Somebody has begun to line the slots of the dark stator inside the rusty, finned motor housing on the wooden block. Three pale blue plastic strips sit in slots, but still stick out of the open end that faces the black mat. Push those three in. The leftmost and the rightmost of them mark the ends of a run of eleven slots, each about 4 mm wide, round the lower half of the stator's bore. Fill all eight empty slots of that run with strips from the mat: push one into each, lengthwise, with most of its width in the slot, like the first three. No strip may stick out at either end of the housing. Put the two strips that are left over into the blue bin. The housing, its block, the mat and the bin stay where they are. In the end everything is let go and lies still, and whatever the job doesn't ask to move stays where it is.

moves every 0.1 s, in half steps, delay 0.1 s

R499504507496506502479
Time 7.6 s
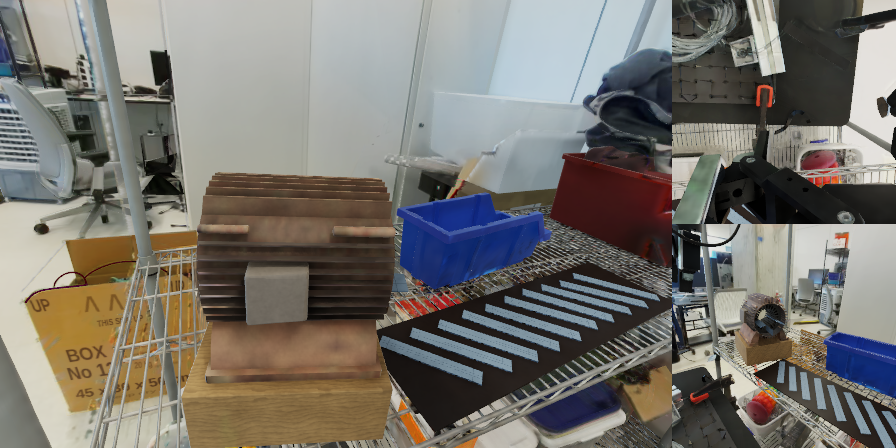C525 R560519267493598480408486464089e629409189

R496508517491510504479
R493514534482520510483
R488518549475530513494
R482522564470536517500
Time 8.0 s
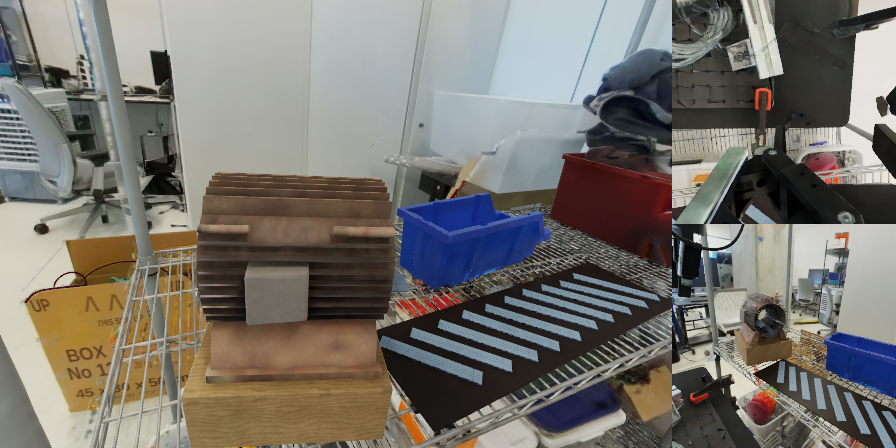C525 R560520268490597477407483469068e628408192

R479528572467538519500
R477530577465540519500
R477532577464538518500
R477530579464538518500
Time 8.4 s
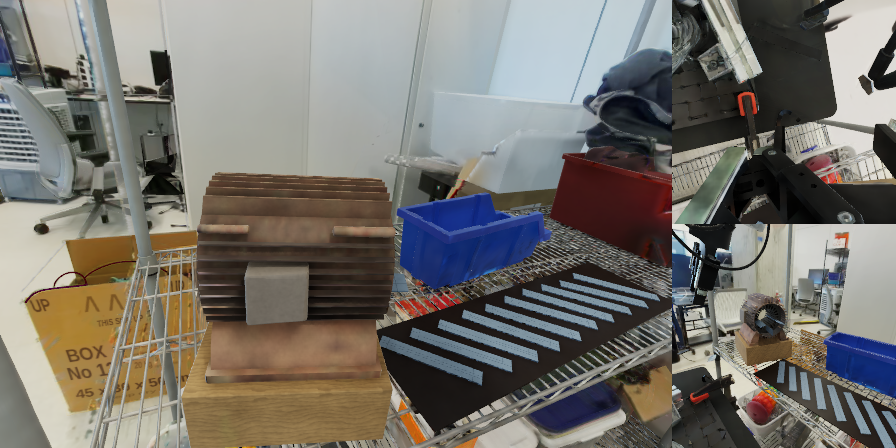C525 R558523275478592467404473489068e623405203

R478528577464536518500
R477526573463536520500
R479524572463536520500
R479524572463536520500
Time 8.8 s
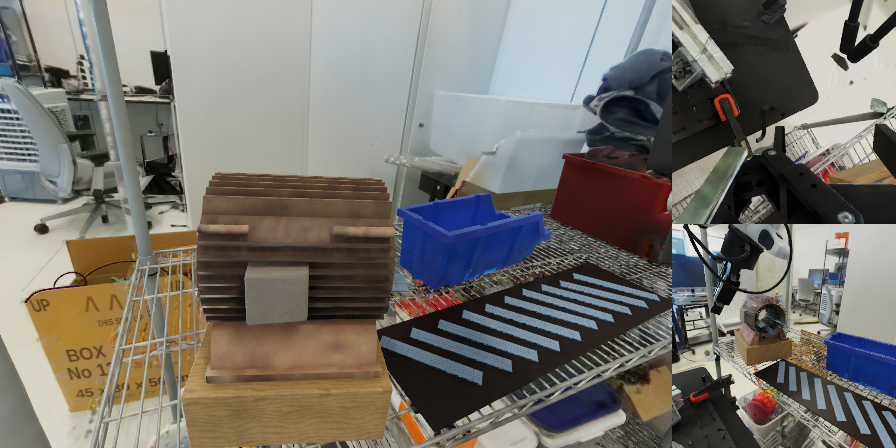C525 R555528286461582458408465517068e616405221

R479524574465536519500
R479524574466536521500
R481522573466536521500
R482522575464538522500
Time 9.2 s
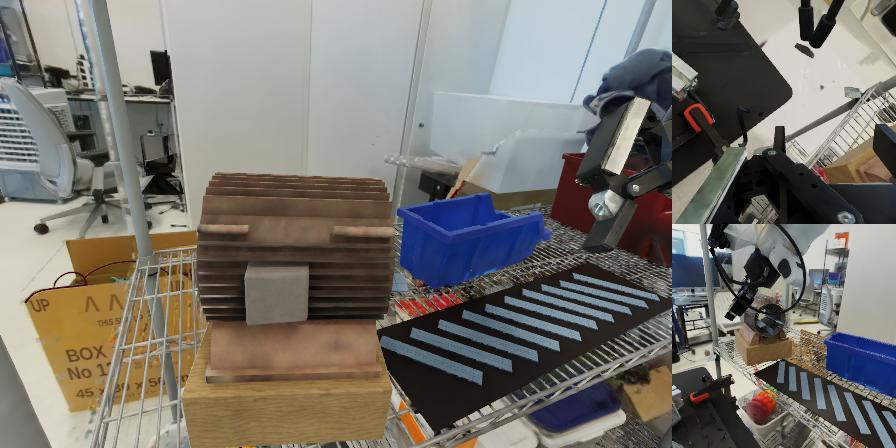C525 R553532295445570454417462540068e612408236

R482522575464538522500
R483524577463538520500
R482524575463538520500
R482522575462538518500
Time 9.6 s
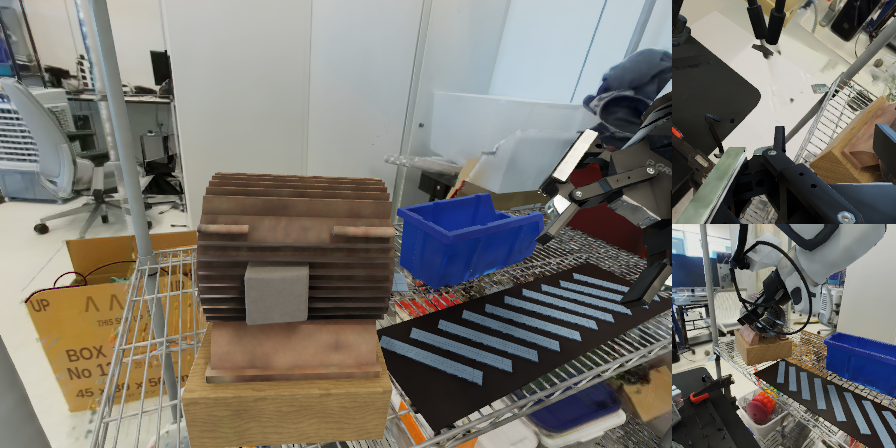C525 R551536305430556456431462562068e610414249

R482522575462540518500
R483520577462540518500
R485520576462540518500
R485520576462540518500
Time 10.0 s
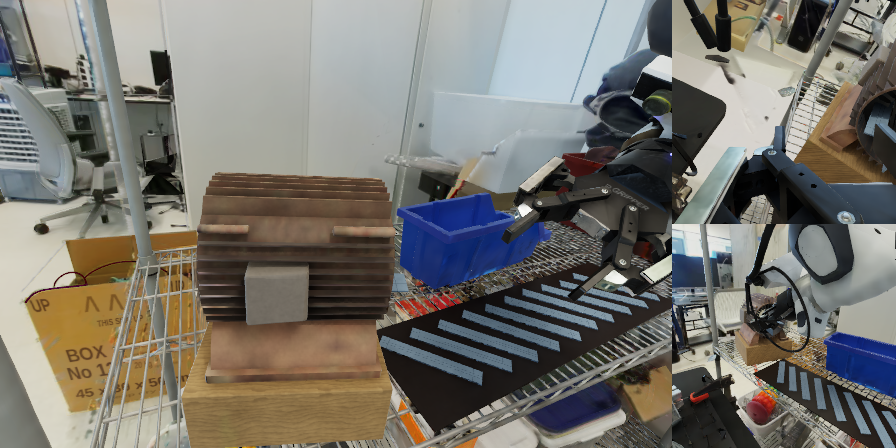C525 R548540315417542463448469580068e610421260

R485520576463538520500
R485520576463538520500
R485520576463538520500
R480522576463540520500
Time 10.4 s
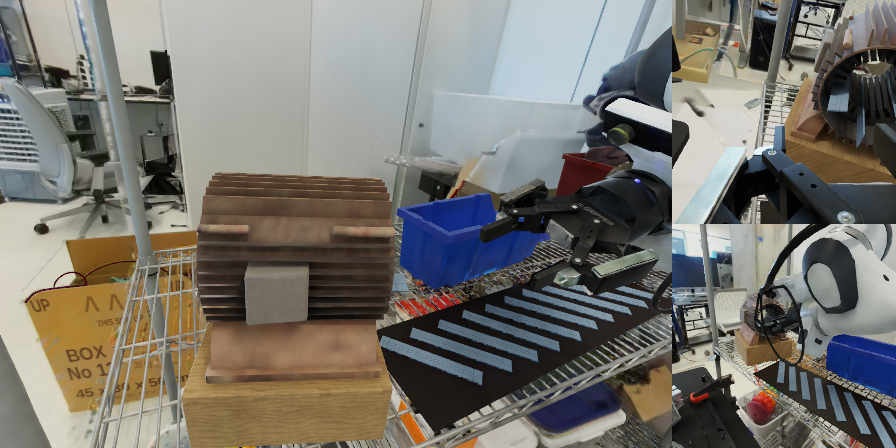C525 R547544324408530475468480593068e610428269

R479522572463538520500
R482514554472528516500
R475512539480518513500
R472510527485512511500
